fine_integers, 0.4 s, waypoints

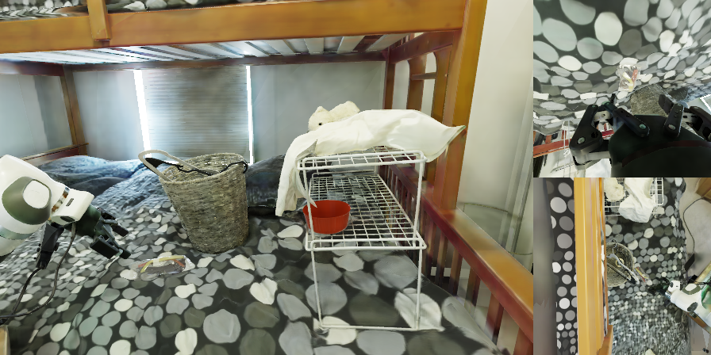R 375 338 106, 66 6 -75, 20 95 25, 87. Camera 231 -491 504, 57 77 -28, 80 -60 -2
37523,33775,10580,3629,24075,2131,8742

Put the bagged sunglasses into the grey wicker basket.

40618,34248,1371,3585,22579,1974,8743
